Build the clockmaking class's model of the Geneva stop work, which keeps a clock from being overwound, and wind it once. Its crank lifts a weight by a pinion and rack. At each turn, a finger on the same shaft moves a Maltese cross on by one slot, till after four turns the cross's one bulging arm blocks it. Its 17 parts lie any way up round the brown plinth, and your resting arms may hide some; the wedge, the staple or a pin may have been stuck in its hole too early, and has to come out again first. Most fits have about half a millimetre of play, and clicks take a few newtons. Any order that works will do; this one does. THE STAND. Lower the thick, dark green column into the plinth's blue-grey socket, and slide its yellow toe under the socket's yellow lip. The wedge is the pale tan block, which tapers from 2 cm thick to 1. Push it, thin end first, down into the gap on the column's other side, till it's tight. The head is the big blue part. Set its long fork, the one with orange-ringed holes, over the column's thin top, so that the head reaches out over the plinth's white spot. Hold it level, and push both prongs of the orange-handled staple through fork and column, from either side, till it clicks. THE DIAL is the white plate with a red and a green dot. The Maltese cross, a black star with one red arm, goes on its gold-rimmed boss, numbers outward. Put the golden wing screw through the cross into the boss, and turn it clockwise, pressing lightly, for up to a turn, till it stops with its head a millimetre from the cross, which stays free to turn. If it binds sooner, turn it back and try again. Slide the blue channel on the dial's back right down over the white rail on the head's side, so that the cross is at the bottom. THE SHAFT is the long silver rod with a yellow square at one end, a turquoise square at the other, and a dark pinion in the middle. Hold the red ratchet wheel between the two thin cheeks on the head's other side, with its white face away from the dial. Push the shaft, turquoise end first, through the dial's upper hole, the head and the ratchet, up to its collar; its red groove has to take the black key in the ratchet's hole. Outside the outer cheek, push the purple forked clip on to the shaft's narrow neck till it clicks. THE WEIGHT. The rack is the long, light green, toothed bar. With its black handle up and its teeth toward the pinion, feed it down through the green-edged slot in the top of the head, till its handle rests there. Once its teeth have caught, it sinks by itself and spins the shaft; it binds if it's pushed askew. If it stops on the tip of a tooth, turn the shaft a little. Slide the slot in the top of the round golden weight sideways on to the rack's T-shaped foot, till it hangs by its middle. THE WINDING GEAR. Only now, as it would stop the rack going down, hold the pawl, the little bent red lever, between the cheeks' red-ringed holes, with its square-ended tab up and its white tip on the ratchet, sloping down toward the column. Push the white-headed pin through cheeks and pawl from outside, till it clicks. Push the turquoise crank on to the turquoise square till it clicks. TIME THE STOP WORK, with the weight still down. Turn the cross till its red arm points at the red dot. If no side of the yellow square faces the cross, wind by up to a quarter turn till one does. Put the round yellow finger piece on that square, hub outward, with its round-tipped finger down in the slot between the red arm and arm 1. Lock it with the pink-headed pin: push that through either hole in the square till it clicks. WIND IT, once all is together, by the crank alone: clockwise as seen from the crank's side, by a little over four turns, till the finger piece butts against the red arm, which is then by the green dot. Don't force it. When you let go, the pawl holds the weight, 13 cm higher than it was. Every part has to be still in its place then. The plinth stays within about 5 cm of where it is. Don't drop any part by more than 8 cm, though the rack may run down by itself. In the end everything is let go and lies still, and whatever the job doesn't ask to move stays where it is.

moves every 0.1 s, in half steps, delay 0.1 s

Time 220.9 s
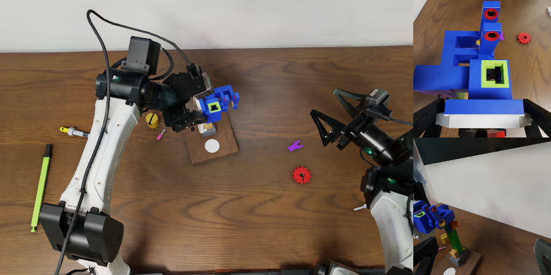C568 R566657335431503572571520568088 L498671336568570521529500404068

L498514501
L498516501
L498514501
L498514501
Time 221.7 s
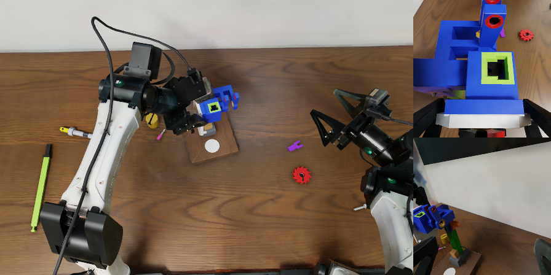C568 R566657335431503572571520568088 L498675336568570521529501404068

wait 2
L498500501498500501523
L498500501498500501523
L498500501498500501519
hold
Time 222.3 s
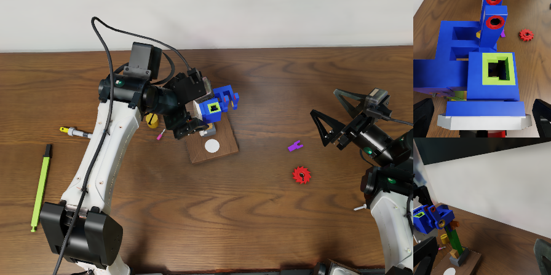C568 R566657335431503572571520568088 L498675336568570521529501404089

hold
hold
hold
hold
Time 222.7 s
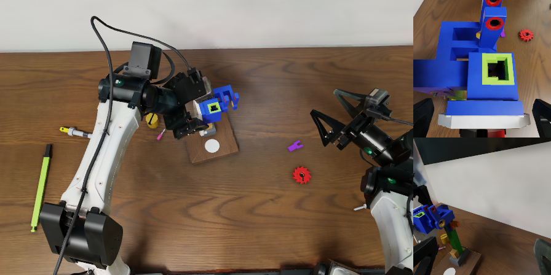C568 R566657335431503572571520568088 L498674336568571521529501404089

L500504503
L500506503
L500506503
L498508501
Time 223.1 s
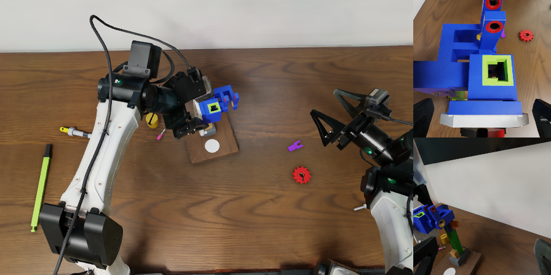C568 R566657335431503572571520568088 L498674336568571521529501404089

L498508501
L500508503
L501508502
L501506502
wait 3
R507494502500502500500 L497500500500498500495
R514488507499504498500 L494498499500498500495
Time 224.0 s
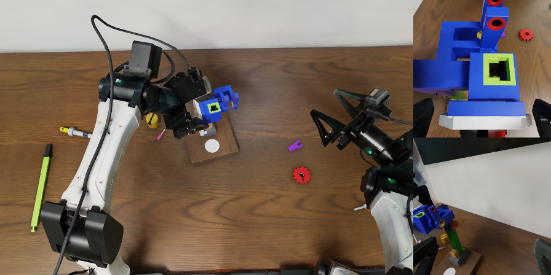C568 R566658335431503572571520568088 L498675336567571521529500404088

R529468513496506495500 L492496499
R541446518496508493500 L490492498
R550424514501510489500 L486486496
R552416507503510485500 L482478497
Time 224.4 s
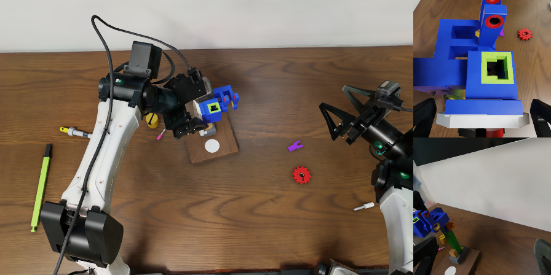C568 R572654337434509575574527562088 L498675335567571520529499404085

R546420496503508485500 L475470497
R538422490505506483500 L471464496
R524442488507502486500 L463456486506502498500
R512456490510500487500 L458450477506504498500
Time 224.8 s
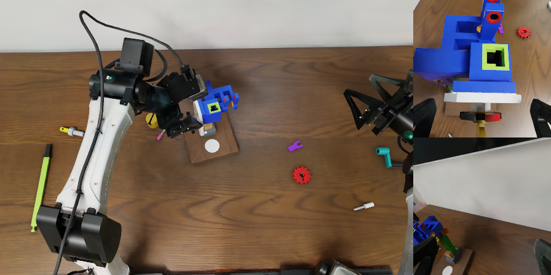C568 R581641337441515579580526555088 L493671334566573519531498405085

R504478492508498491500 L471472436506508498500
R499486496505498493500 L489494401508512501500
R497490497506496495500 L515536374505514503500
R497488497506496495500 L532562378505516506500
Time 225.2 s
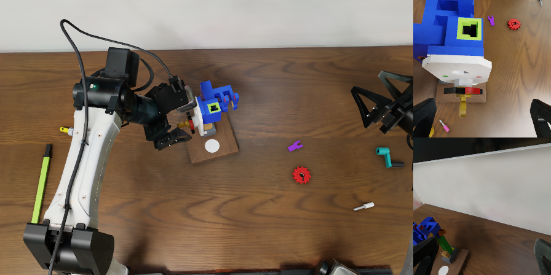C568 R582639337441516579580524555088 L489672322566574517528497404085

R497490497505496496500 L554594389499518511500
R497490497505496496500 L560614402494516515500
R497494497 L577612427492514519500
L591602444491512520500
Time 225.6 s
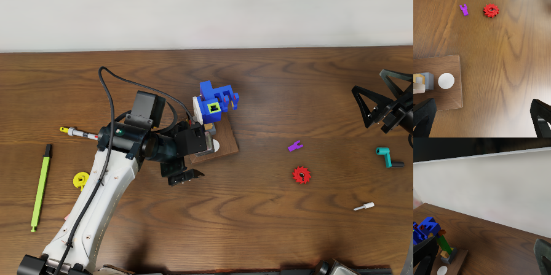C568 R582638336441515579580522556088 L499687307563577510516499401085

L611574481495510519500
L621566509492506519500
L630548536497502518500
L638524552503500513500
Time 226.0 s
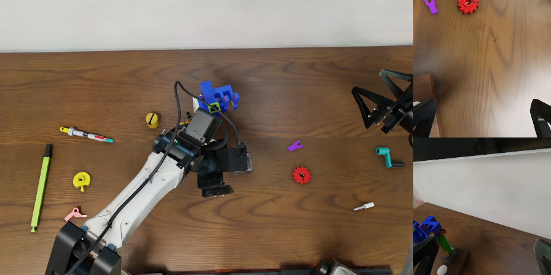C568 R581638336440515579580521557088 L520700304556583500505497400085

L640524551506500508500
L639534544505498506500
L633556533504498505500
L631568527
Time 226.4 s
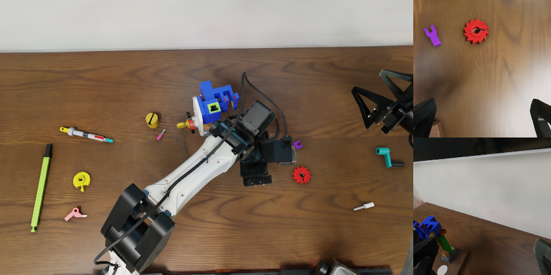C568 R582638336440515579580521557088 L547707312551586499500499400085

L614584516503496503500
L600592509
L571574504
L545554502
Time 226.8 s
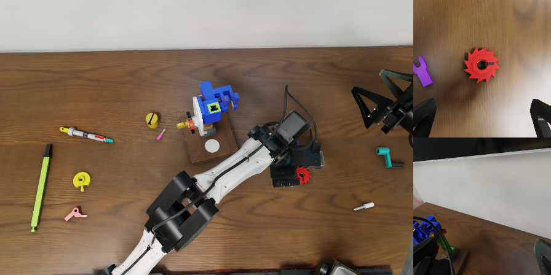C568 R582638336440515579580521557088 L565723313550587499500499400085

L525522505
L515502509
L512494505
L510496502
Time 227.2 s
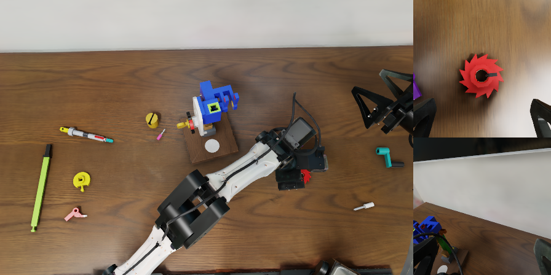C568 R582638336440515579580521557088 L566726314549587500501499400085

L510496502
L510498502
L506498501
L504498499
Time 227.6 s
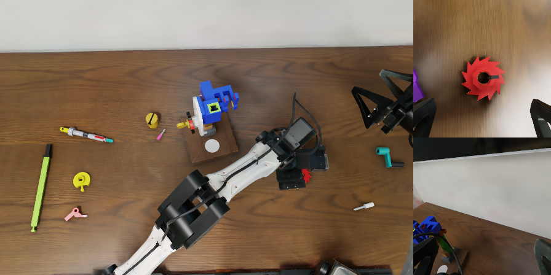C568 R582638336440515579580521557088 L567726314550587501502500400085

hold
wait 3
L501504502
L504508502
L506514501
